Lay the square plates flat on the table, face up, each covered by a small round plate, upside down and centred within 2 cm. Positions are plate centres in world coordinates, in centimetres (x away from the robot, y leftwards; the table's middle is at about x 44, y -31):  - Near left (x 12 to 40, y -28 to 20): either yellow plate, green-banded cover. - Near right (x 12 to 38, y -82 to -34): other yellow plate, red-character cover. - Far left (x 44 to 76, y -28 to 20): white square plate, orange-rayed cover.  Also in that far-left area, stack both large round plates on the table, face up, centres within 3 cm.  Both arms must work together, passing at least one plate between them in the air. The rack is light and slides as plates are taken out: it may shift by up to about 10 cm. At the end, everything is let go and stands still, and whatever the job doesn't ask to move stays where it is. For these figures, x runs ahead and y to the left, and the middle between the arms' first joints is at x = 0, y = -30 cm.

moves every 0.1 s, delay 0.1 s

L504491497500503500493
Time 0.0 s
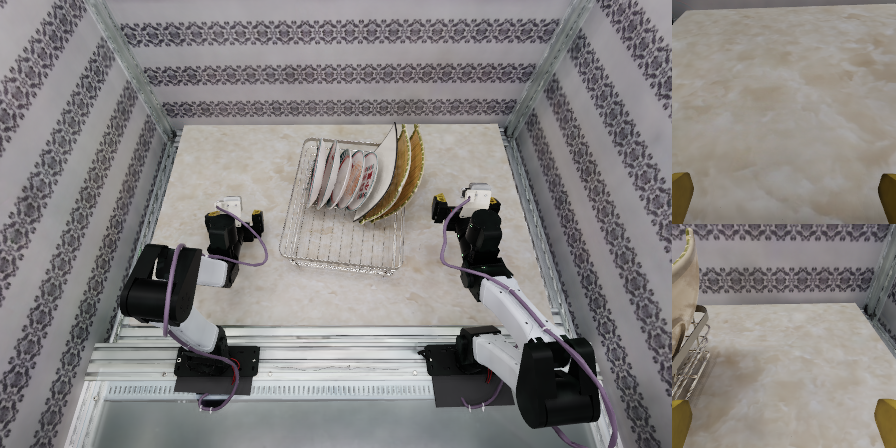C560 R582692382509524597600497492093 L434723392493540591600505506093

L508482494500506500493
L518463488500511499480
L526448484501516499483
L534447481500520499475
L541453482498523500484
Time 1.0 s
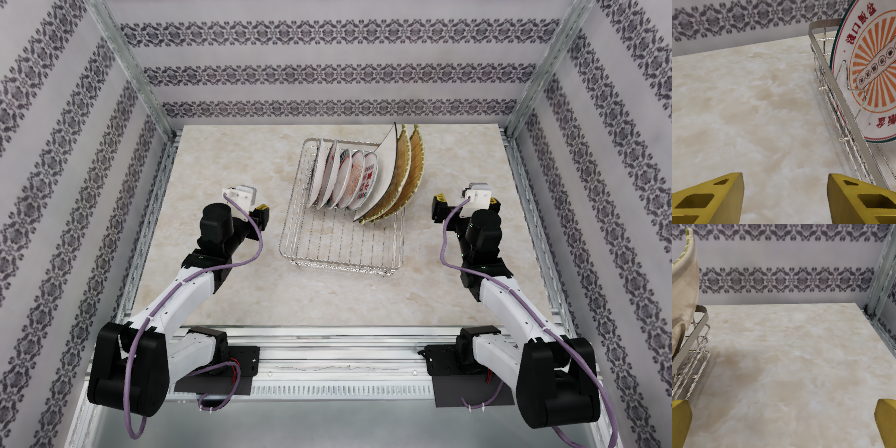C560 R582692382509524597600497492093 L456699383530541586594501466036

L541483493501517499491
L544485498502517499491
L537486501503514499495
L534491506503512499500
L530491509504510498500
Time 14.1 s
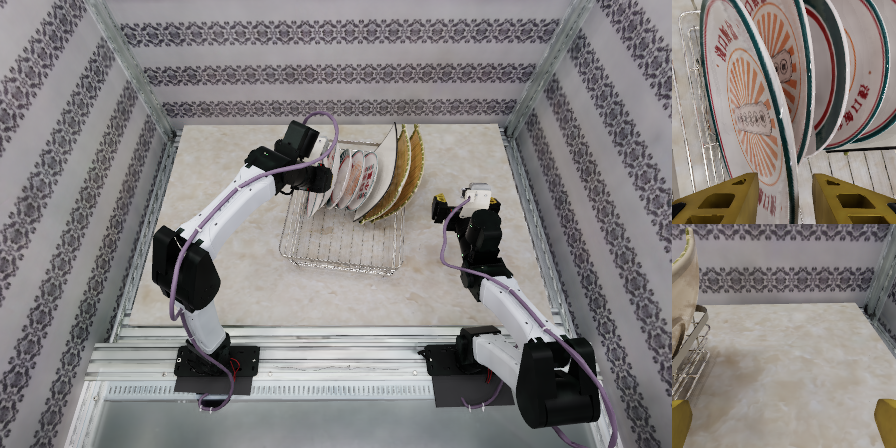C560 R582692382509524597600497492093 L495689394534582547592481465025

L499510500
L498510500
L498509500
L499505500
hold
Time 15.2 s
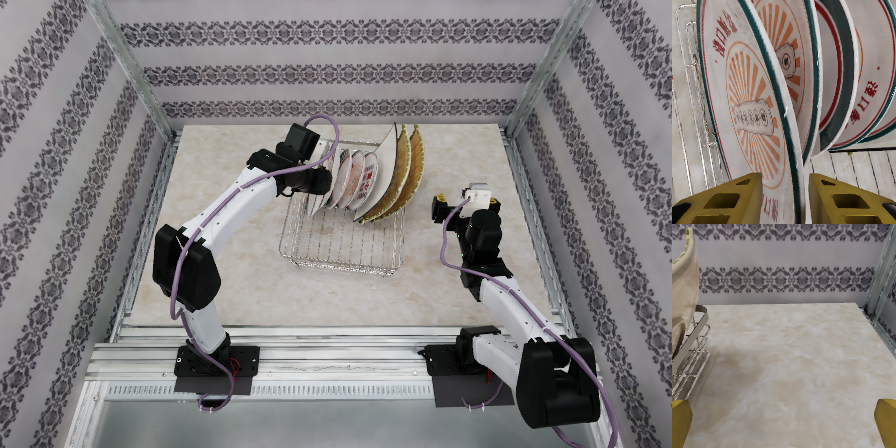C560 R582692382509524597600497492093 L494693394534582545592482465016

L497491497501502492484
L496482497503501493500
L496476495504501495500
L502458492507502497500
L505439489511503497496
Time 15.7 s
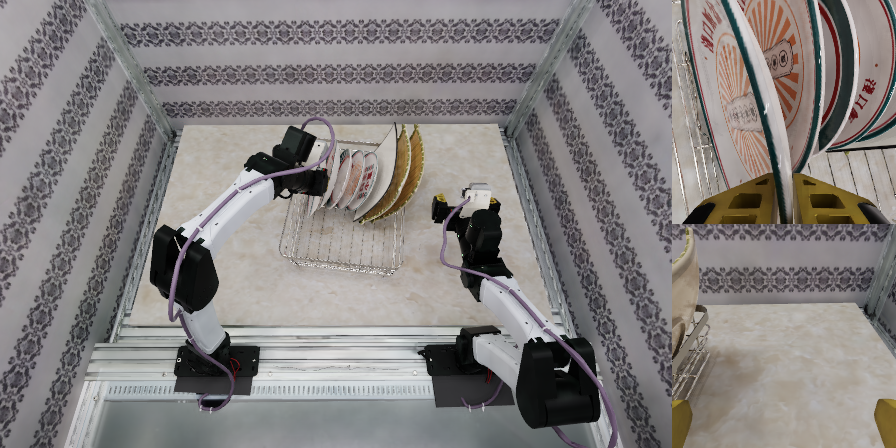C560 R582692382509524597600497492093 L495693394538581545591478464005

L505422484517504497496
L504426487518503496496
L501419485522504496496
L496419482525504495496
L492415478529505494496
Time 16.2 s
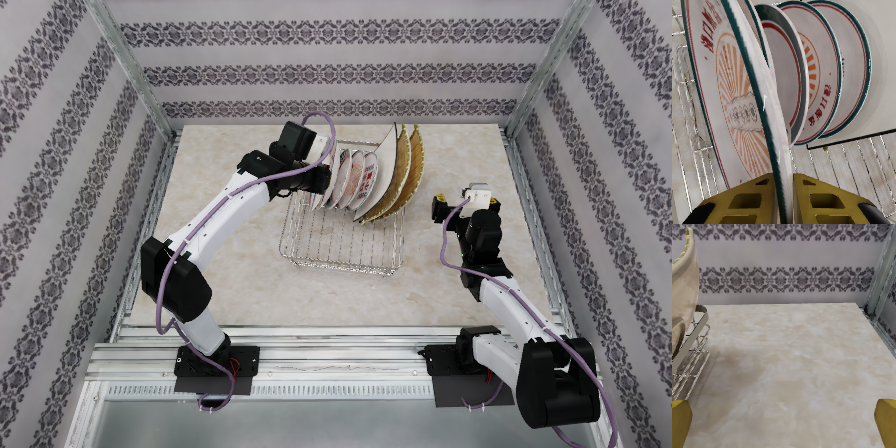C560 R582692382509524597600497492093 L497679389541575551588481457005

L492428481525504494496
L491431485527504494496
L492435490529505495496
L488445497529507499496
L485445502530509501496
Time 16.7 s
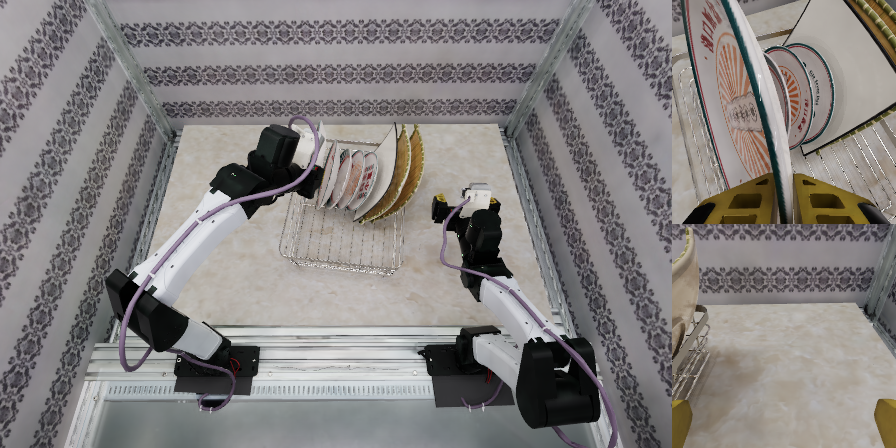C560 R582692382509524597600497492093 L493666382547563562584490447005

L479454516529510506496
L474464526527511509496
L471474531524512513496
L475481531521513514496
L485483526518513512496
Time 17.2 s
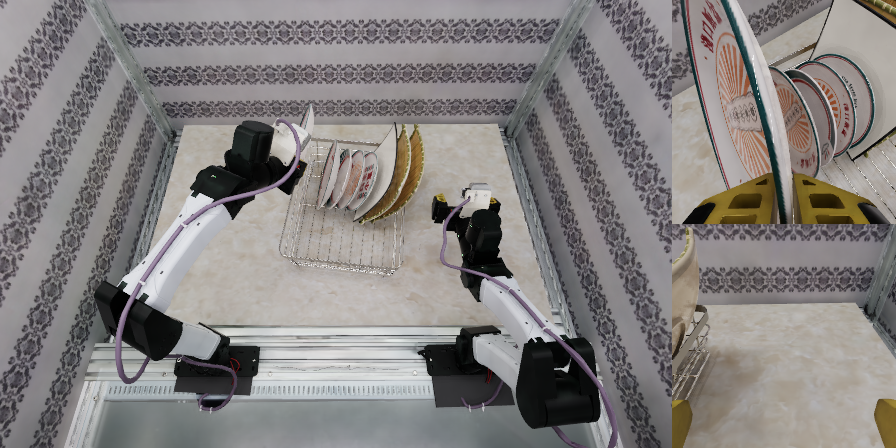C560 R582692382509524597600497492093 L481664390544558568578513439005

L487488527517513513496
L486487529517514513496
L487482527517512511496
L484482531518512512496
L484481532519513513496
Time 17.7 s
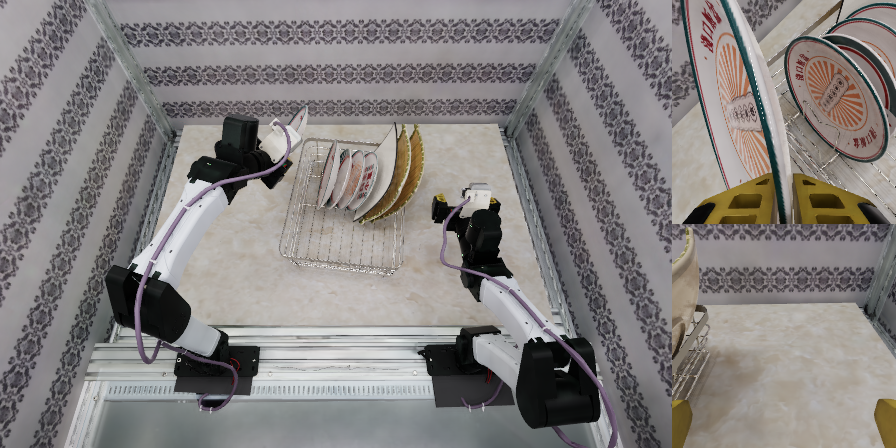C560 R582692382509524597600497492093 L473673399540564565565530430005

L486477531520512511496
L484477533520512511496
L484478534521513512496
L486478533520512511496
L484481535520512512496
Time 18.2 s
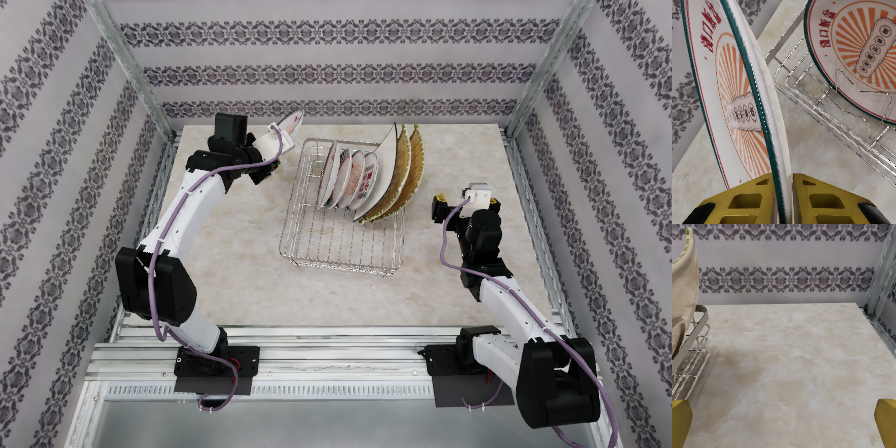C560 R582692382509524597600497492093 L464681408536567565550545426005

L484482536520512513496
L485480535520512512496
L483482536520512513496
L482483537520512514496
L484482537520512513496
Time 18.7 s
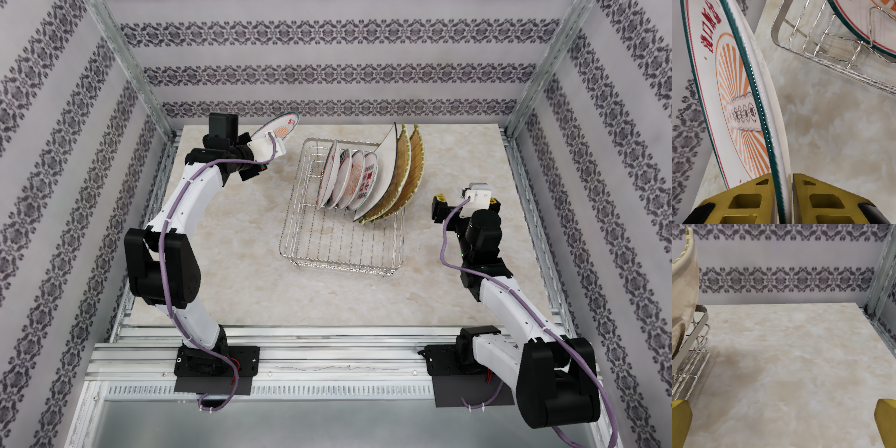C560 R582692382509524597600497492093 L456691417531569565532557424005

L483484538520512513496
L483486539520512514496
L484484538520511513496
L485487539520511513496
L485489539520511513496
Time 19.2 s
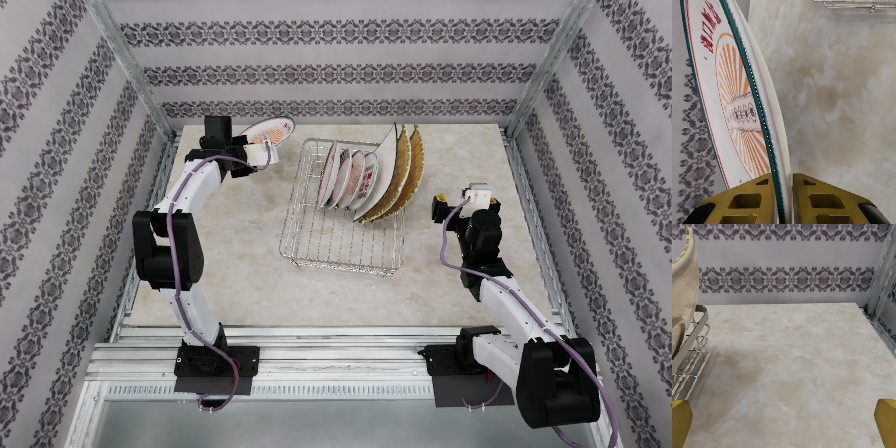C560 R582692382509524597600497492093 L448701426527570567511566426005

L488485536519509511496
L489489536518508511496
L491493536518508511496
L493487533517506508496
L495494532516505507496
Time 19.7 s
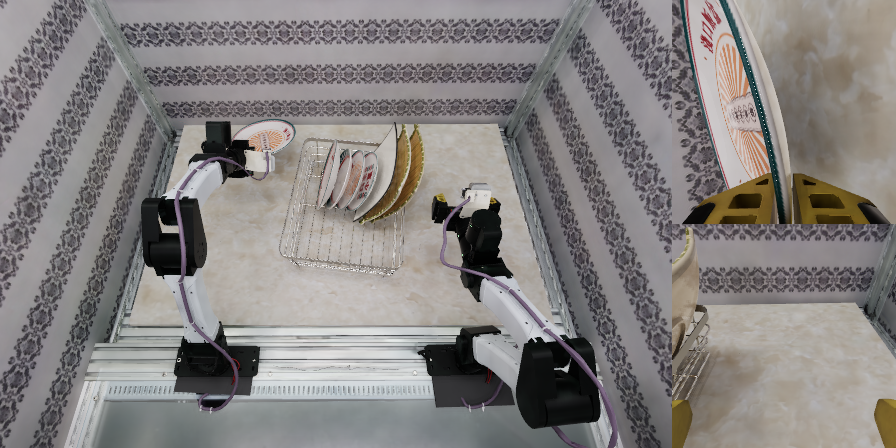C560 R582692382509524597600497492093 L445712433525568568494572431005

L496498531516504507496
L497492528515503506496
L501498524513502504496
L504501521512501503496
L507503520511501502496
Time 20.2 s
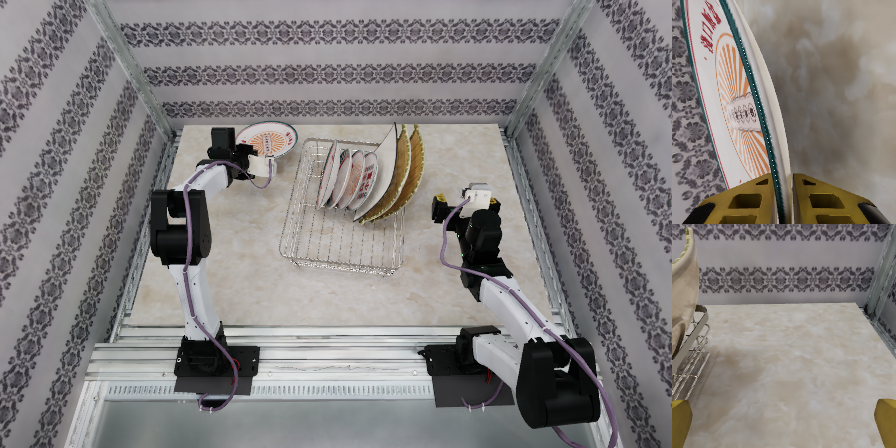C560 R582692382509524597600497492093 L444720438524566571487575435005

L505498517510500501496
L506495515509500501496
L509491515510501501496
L510490516510501500496
L510492515510501500496
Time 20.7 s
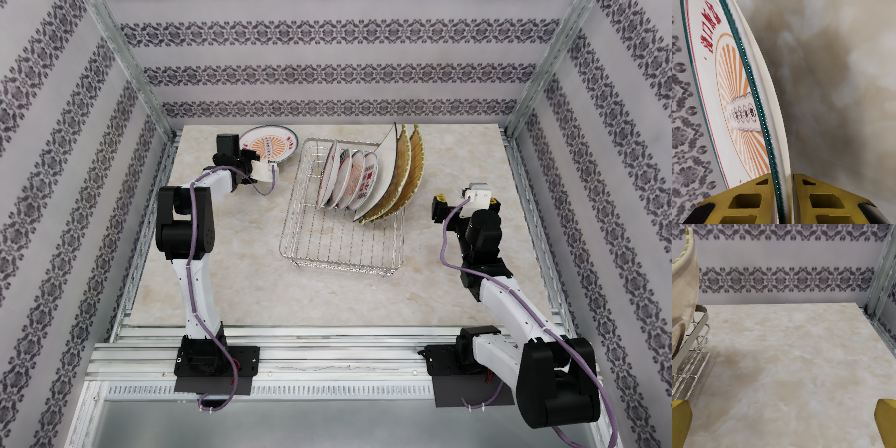C560 R582692382509524597600497492093 L444726440522565572485576436005

L508492513509501500496
L506490513508501500496
L506489513508501500496
L507488514509500500496
L507488514509500500496
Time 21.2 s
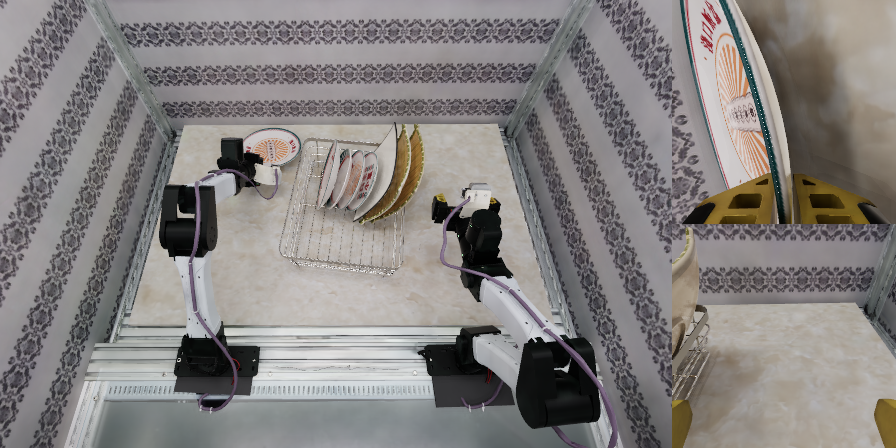C560 R582692382509524597600497492093 L445731441522566572484575436005

L507486513509500499496
L506484512508501499496
L505483511508500499496
L504482511508500499496
L505482511508500499496
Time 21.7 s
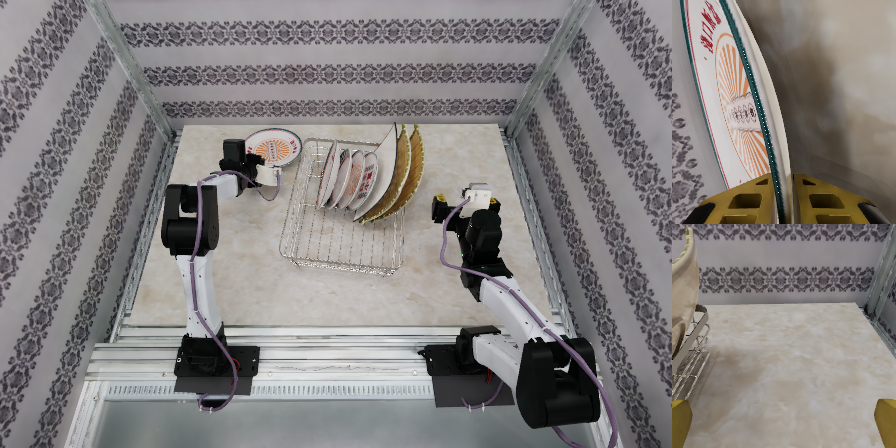C560 R582692382509524597600497492093 L446732441522565573484576437005

L505482511508500499496
L504483510507500499496
L503486508505500499496
L501489506503500499496
L500492504
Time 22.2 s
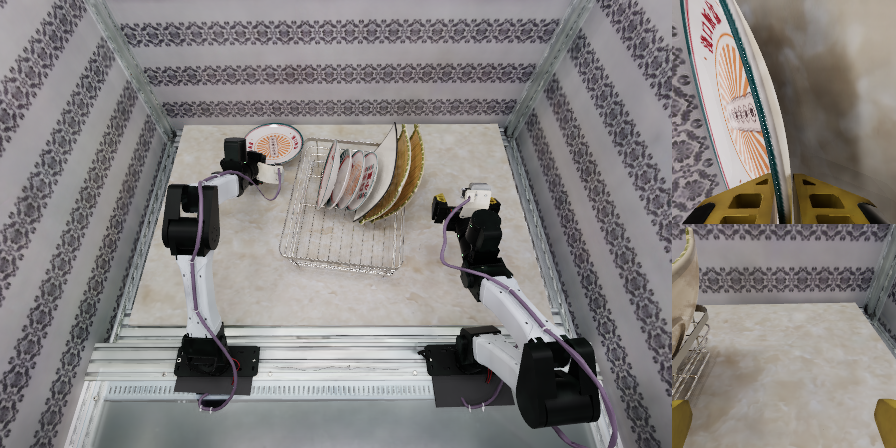C560 R582692382509524597600497492093 L447729443522561576484579441005

L500492503
L500493503
L500493503
L500493503
L500494502
L500497501
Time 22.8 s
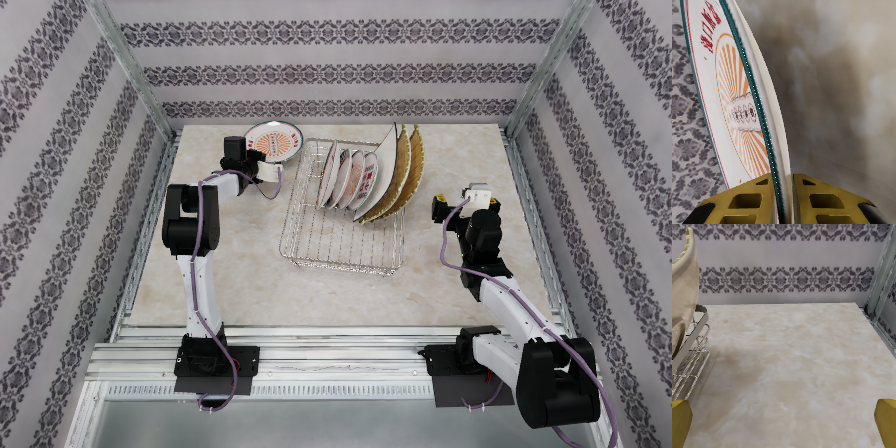C560 R582692382509524597600497492093 L447728444522560577484580442005

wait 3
L501513504500501501496
L502527508501502502496
L502527508501502502496
L502526503499502502496
L501518499499502502496
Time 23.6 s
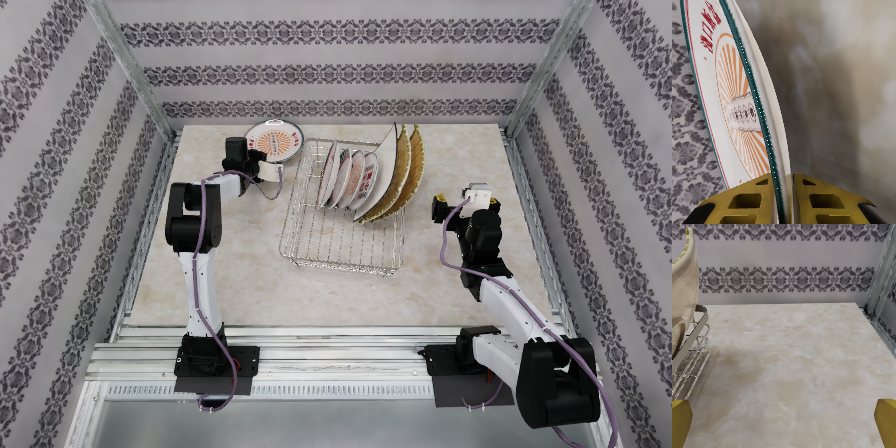C560 R582692382509524597600497492093 L447733446523560577484580442005

L501509500501502502496
L502507501501502502514
L502507502500502502508
L501506499499502502517
L500509494498502502508
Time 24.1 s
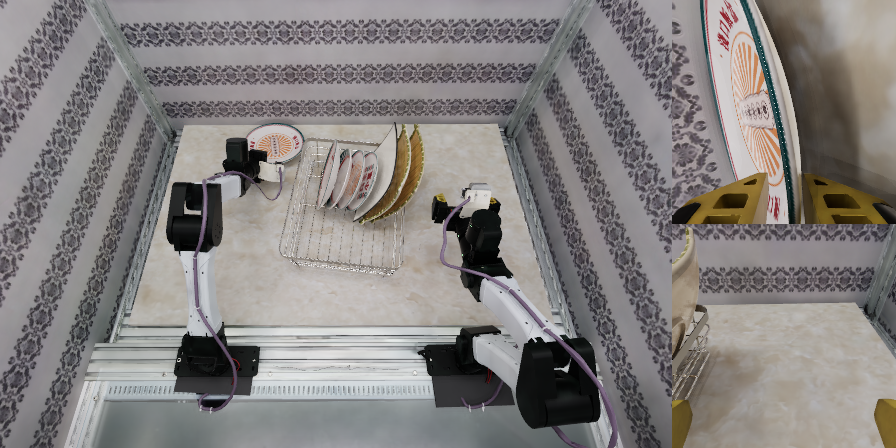C560 R582692382509524597600497492093 L447730448523557579484583446017

L497512482496502502506
L493512472495502502500
L492499465494501501500
L493478466494500499500
L493450474495497496500
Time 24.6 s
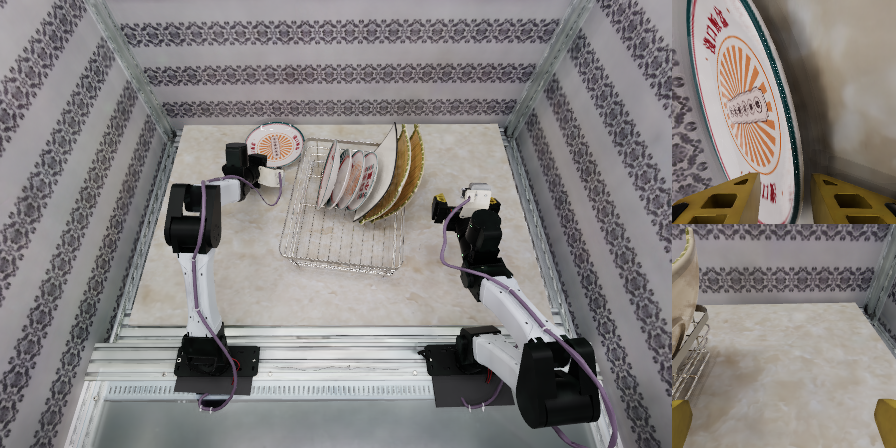C560 R582692382509524597600497492093 L447729442523558578484582445023

L493442475491495493500
L495450471486493490500
L498461469481492488500
L504477462477490485500
L509488457474489484500
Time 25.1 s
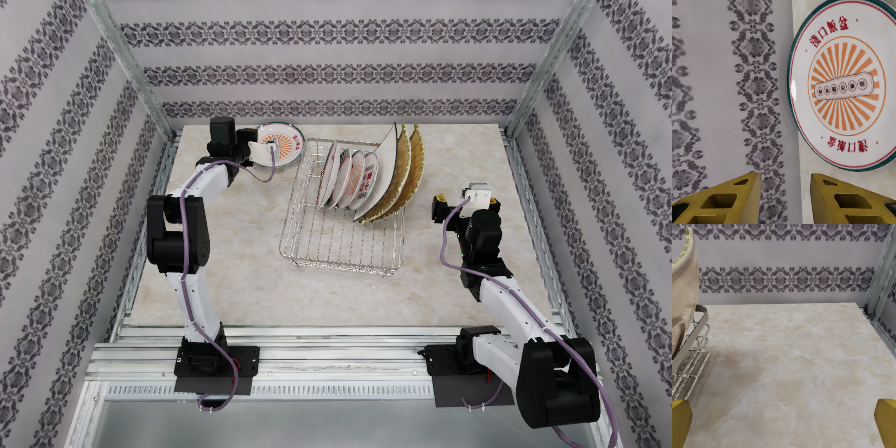C560 R582692382509524597600497492093 L447698440523552582498584447023

L517498451473488482500
L522501449473487481500
L527503448473486480500
L526502448474484480500
L522502449475482480500
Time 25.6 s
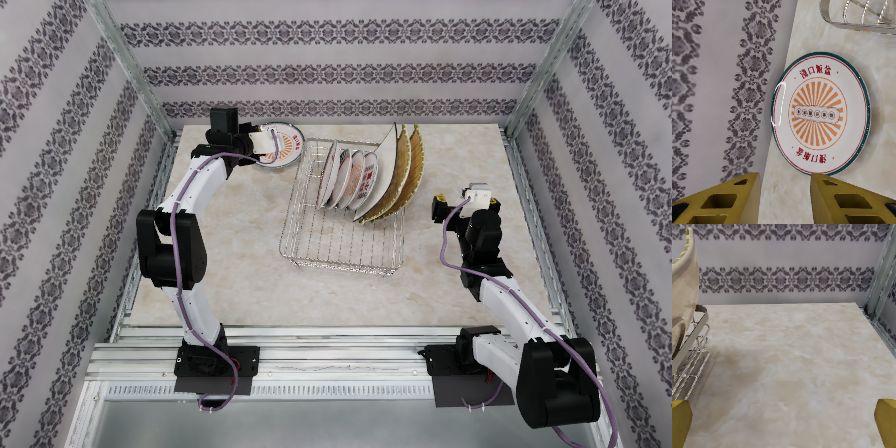C560 R582692382509524597600497492093 L456689428528561574524570433023

L521501449475482481500
L511507459479486487500
L511507460479486487500
L513507458478485486500
L509509463480487490500
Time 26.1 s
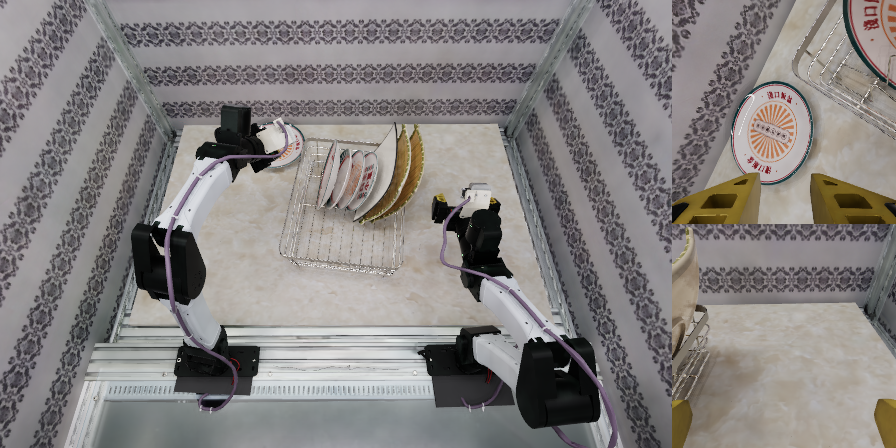C560 R582692382509524597600497492093 L465684418532566568549550429023

L514503460481488489500
L514501457480486488500
L509505462482488491500
L512503460482487490500
L513502458481486488500
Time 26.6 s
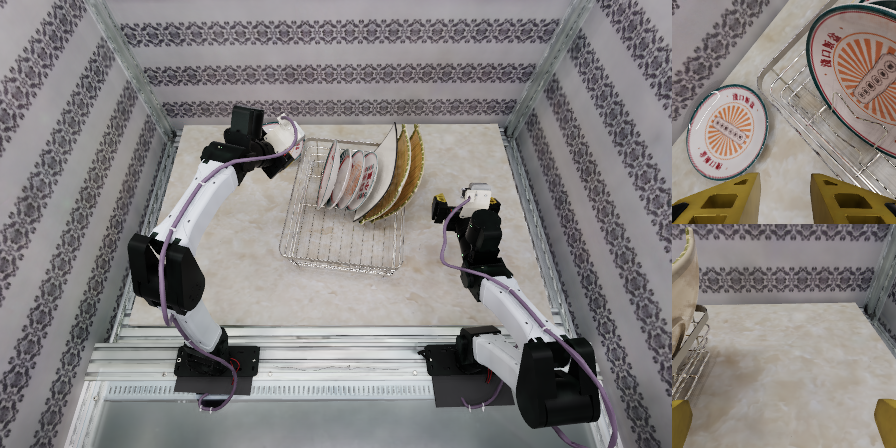C560 R582692382509524597600497492093 L474679409536568564564531430023

L509506463482488491500
L512504461482488490500
L513503459481486489500
L508506464483488492500
L511509465483488492500
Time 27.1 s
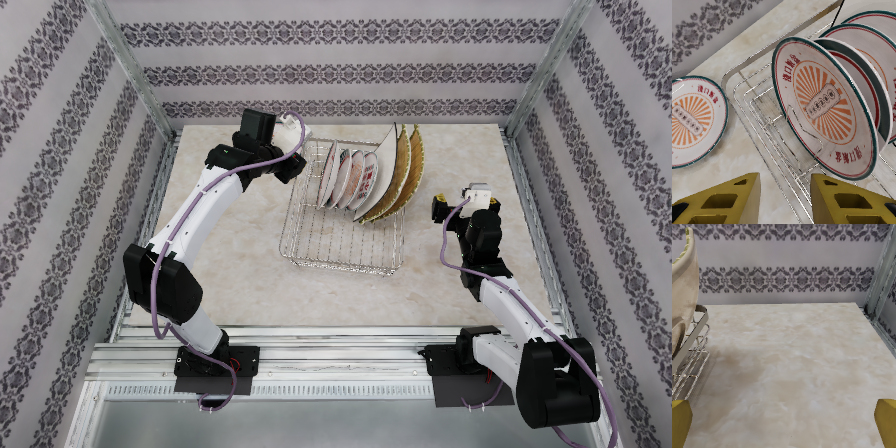C560 R582692382509524597600497492093 L483675399542569559576509435023

L510512468482487491500
L514521473482487492500
L514527477483489493500
L507528482486491497500
L501533489488492500500
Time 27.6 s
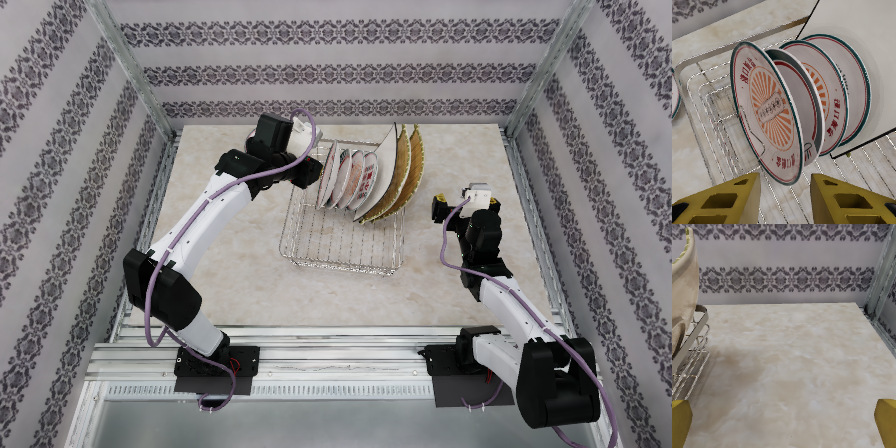C560 R582692382509524597600497492093 L492675393547569555582490444023

L499534494490494502500
L499535496491495503500
L499535497492496503500
L499537497492497504500
L497538497492497505500
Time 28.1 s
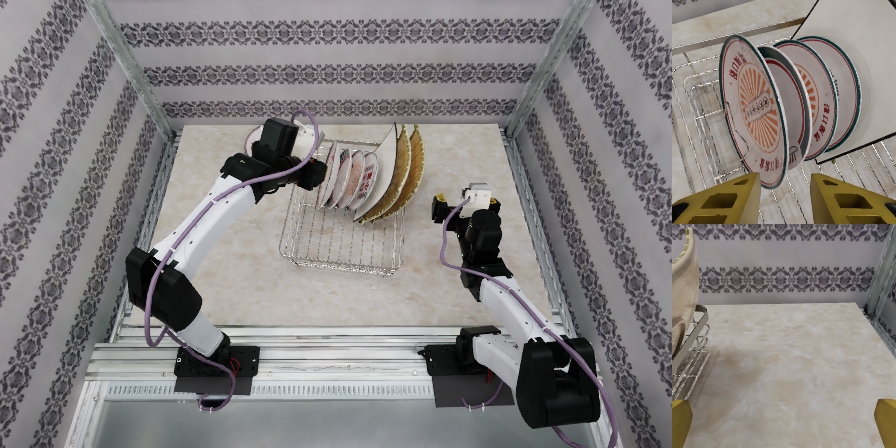C560 R582692382509524597600497492093 L494676393548568556584484448023

L498538497492498506500
L498540498491498507500
L498541498491498507500
L496541497491498507500
L495537496492498507500
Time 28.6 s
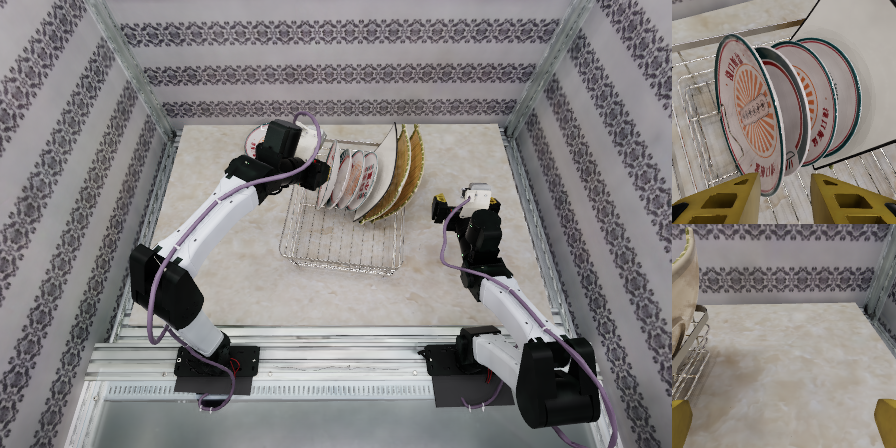C560 R582692382509524597600497492093 L495678394548567556584482449023

L494535495492499507500
L494535494492499508500
L494535494492499508500
L493536494492499508500
L494532494492499507500
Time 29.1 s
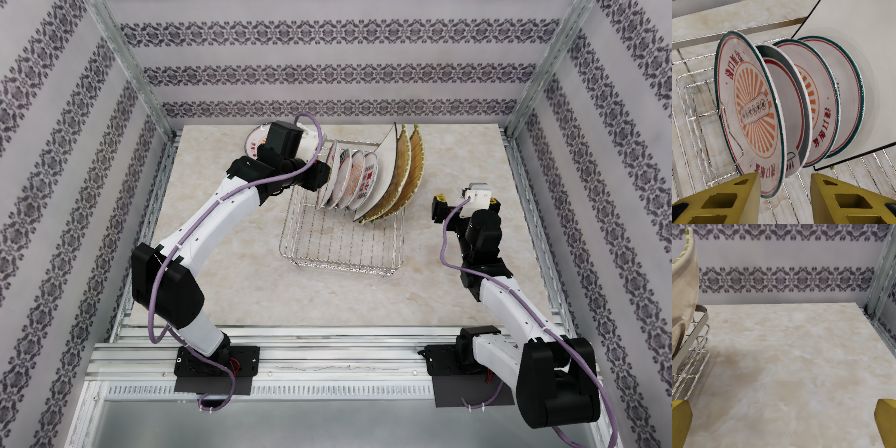C560 R582692382509524597600497492093 L495681394547569555585483450023

L495522495494500505500
L496510496497500503500
L497504495498500502500
L497503496
L498501496
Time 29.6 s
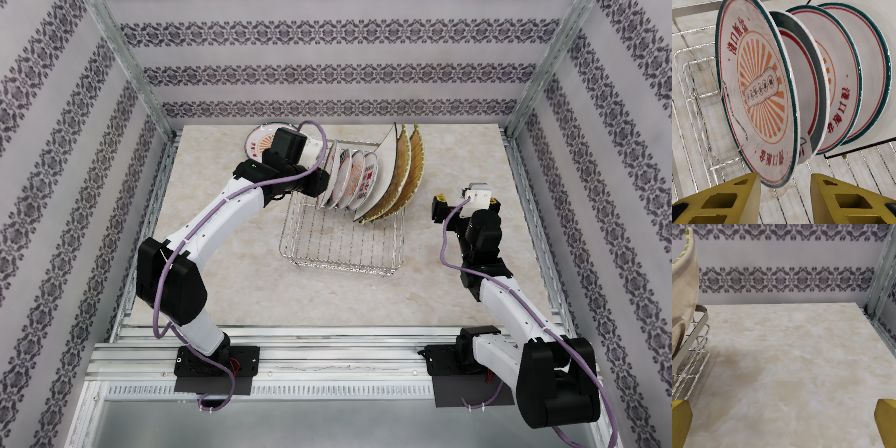C560 R582692382509524597600497492093 L494687393543573552586484451023

L499500498
L500499499
L500498499
L500498499
L500498500
L500497500
L500497500
L500497500
L500497500
L500497500
L500497500
L500497500
L500497500
L505500503
L510503506
L516507510
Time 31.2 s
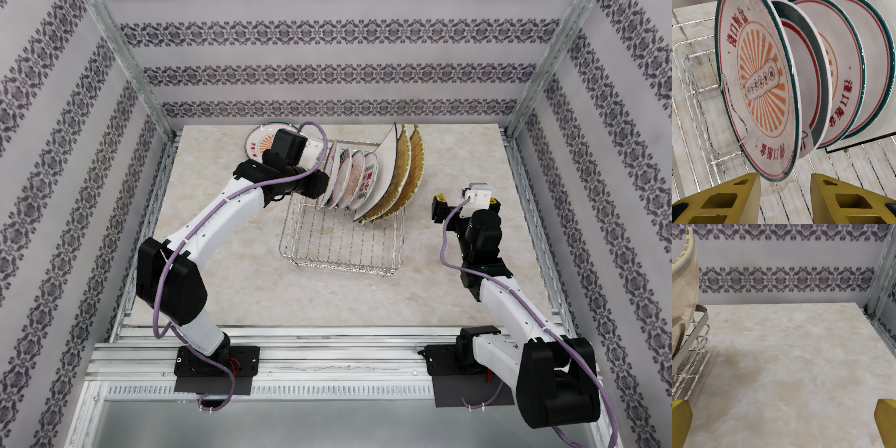C560 R582692382509524597600497492093 L494688392543574551586484451023

L520511514
L517510516
L512504516
L508496515503498497500
L507492514504498497500
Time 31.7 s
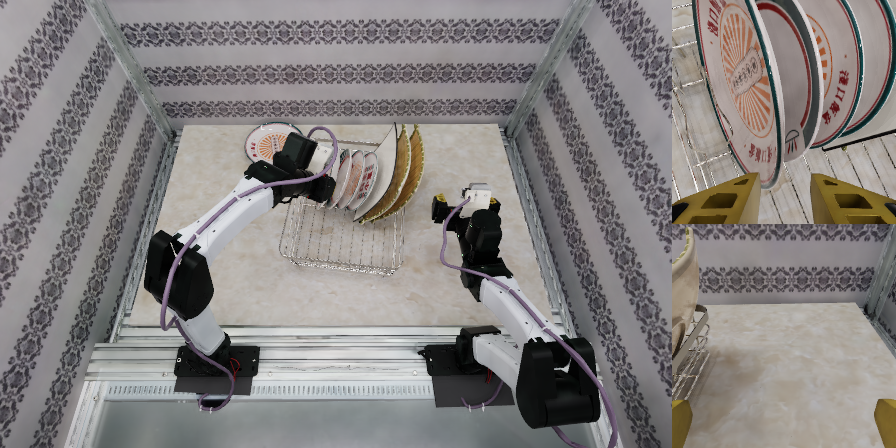C560 R582692382509524597600497492093 L497692392542577548585485450023

L509498518503498497500
L511504521503498497500
L511508520502498498500
L509510517502498498500
L508506515502498498500
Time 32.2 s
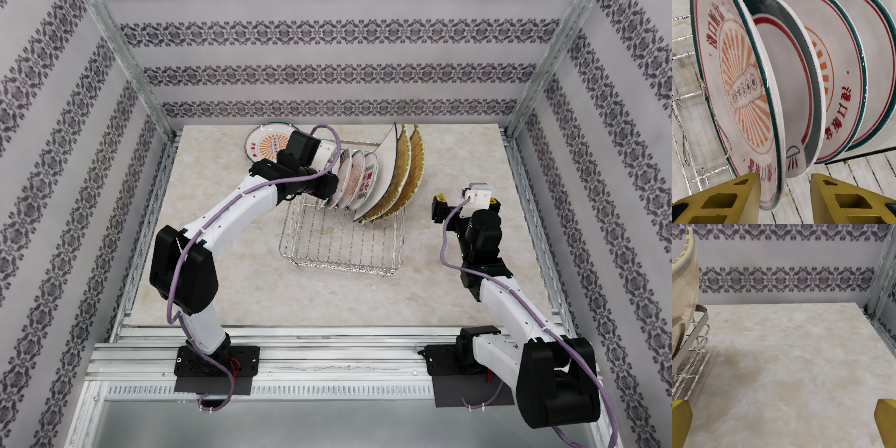C560 R582692382509524597600497492093 L499694396542576549585485450023

L508504515502498498500
L508505514502498498500
L508506514502498498500
L508506514502499498500
L507504512
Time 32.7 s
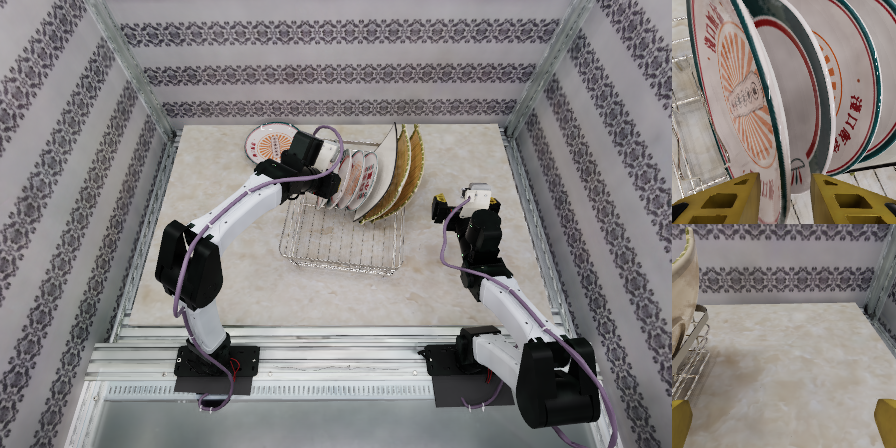C560 R582692382509524597600497492093 L501696398542575550585485450023

L506503510
L505500509
L505499508
L505500508
L504500508
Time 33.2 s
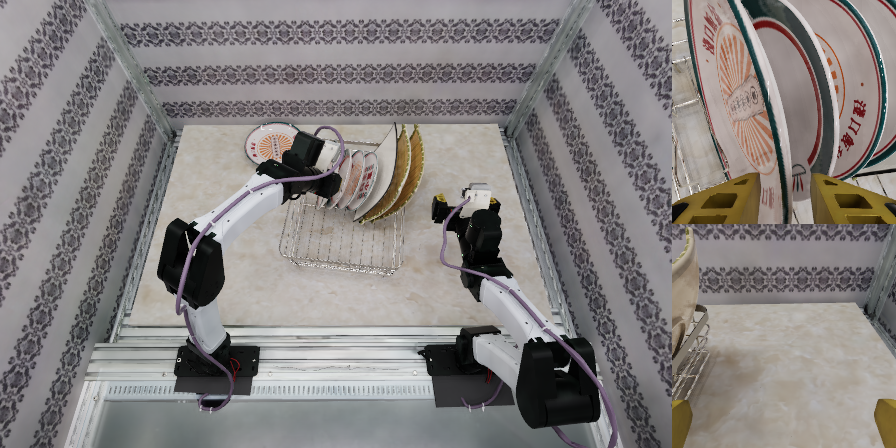C560 R582692382509524597600497492093 L501697399542575550585485450023

L504500507
L502500504
L501499502
hold
hold
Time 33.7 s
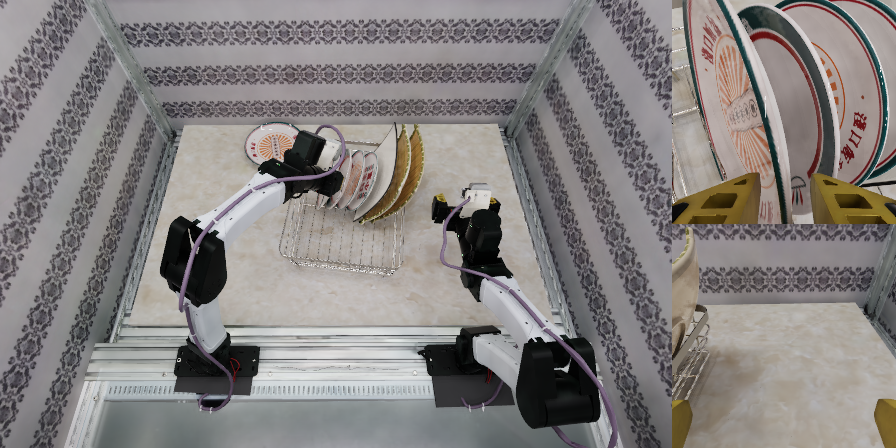C560 R582692382509524597600497492093 L502697401543574552585485450023

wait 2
L498499499499499499492
L497499499499499498492
L494498498499499496480
L493497497499499494485
L495492495500500495500
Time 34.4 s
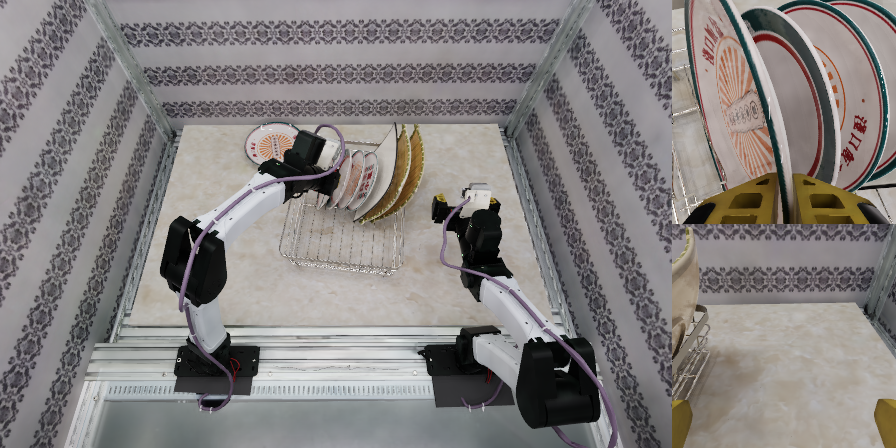C560 R582692382509524597600497492093 L503697401544573551586481452004

L496486494501501497500
L500467493504501498500
L504449491506502499497
L507431490508503499497
L508419491511503499497
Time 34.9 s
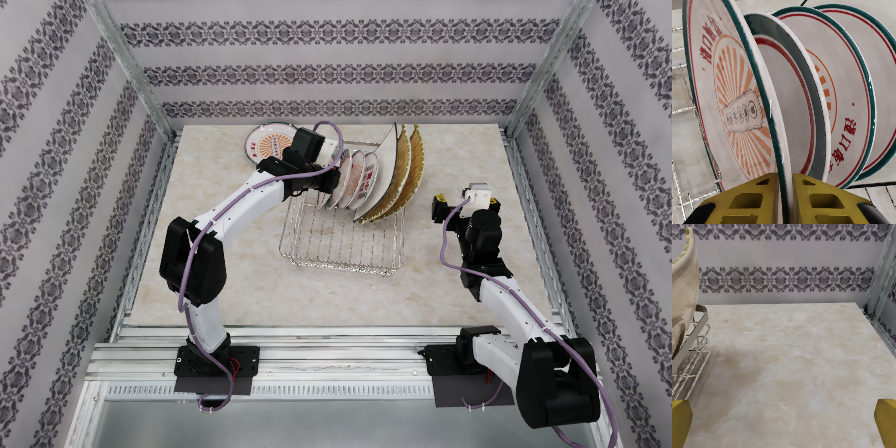C560 R582692382509524597600497492093 L504690401546572552585480452004

L506423485514503498497
L503432477516504497497
L499441470518504494497
L496437467523505490497
L492440474525506490497
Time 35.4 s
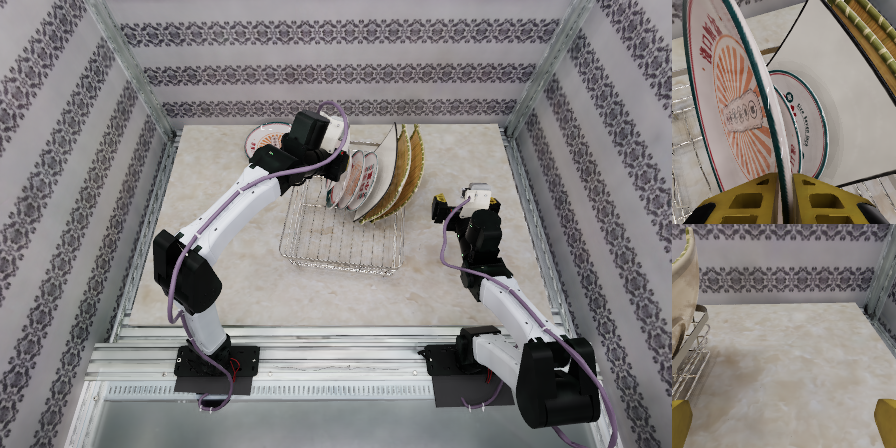C560 R582692382509524597600497492093 L507672394551563558582483446004

L492440485527507491497
L486449500527509496497
L481460507524512502497
L471473514521513508497
L465480519518514513497
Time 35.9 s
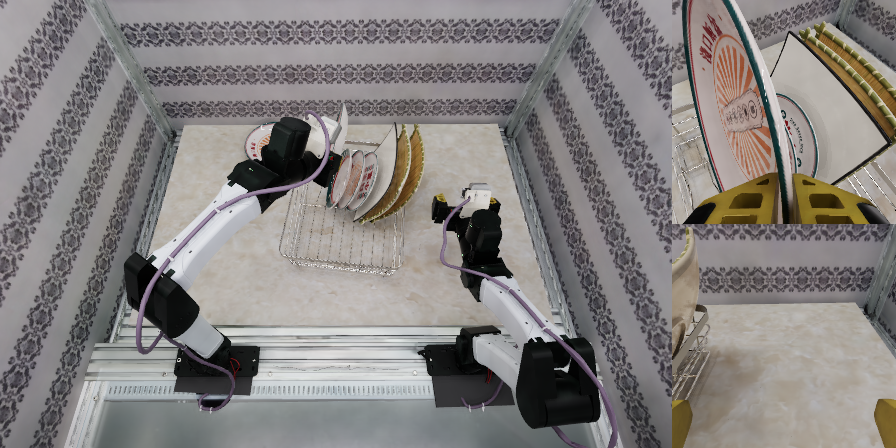C560 R582692382509524597600497492093 L502663394557552564578493437004

L474482513516513511497
L477486512514515513497
L478493514512517515497
L480496513509515514497
L474500515508514516497
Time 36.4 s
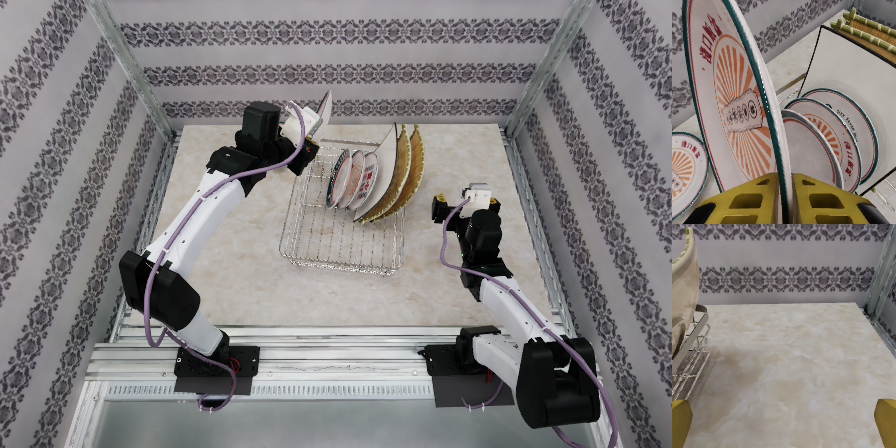C560 R582692382509524597600497492093 L489663403555554564570512430004

L474502514508516518497
L479499510508515515497
L476502512508515516497
L474504512508516517497
L479501511507515514497
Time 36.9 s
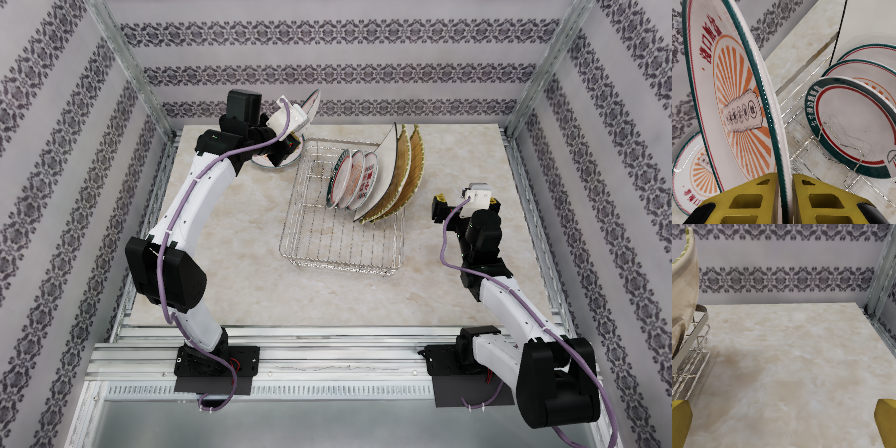C560 R582692382509524597600497492093 L479668411550562561557528423004

L475504513507515516497
L474506513507516517497
L479504510507515514497
L476507512507515515497
L474509513506515517497
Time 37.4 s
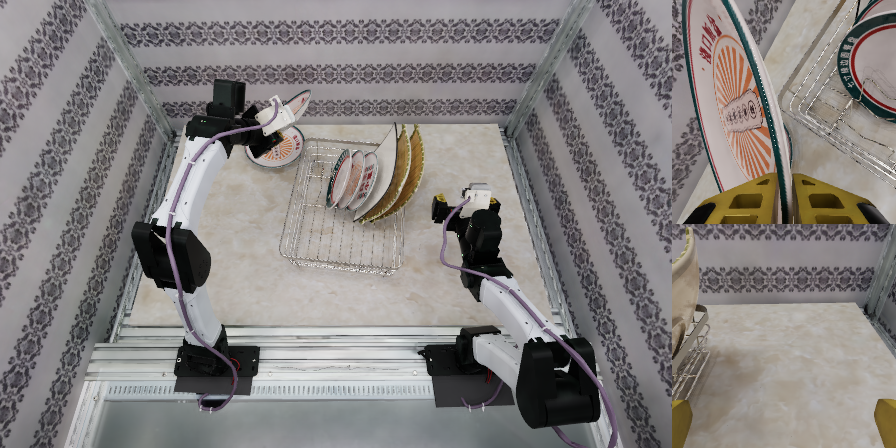C560 R582692382509524597600497492093 L467673419544568559542542420004

L479505512506514514497
L476508513506514515497
L473511512506514517497
L477508511506513515497
L474511514506513517497
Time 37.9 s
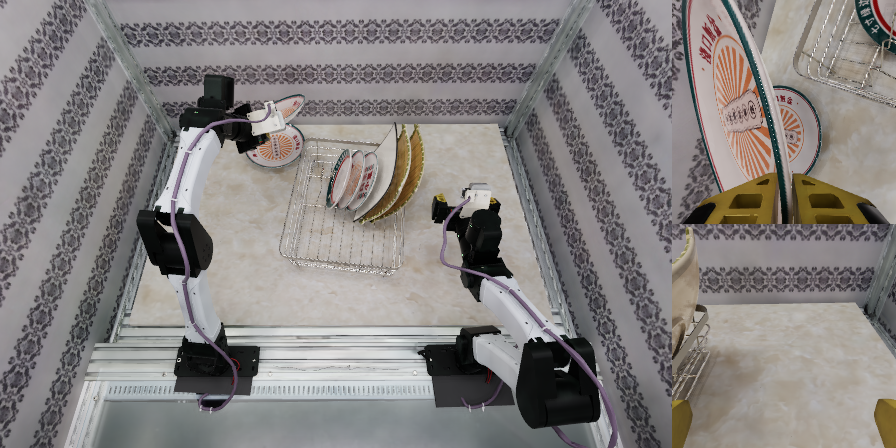C560 R582692382509524597600497492093 L458679426539572557522553418004

L471513515506513518497
L475509513505512516497
L473514514505511517497
L473517516505511518497
L480512511504510514497
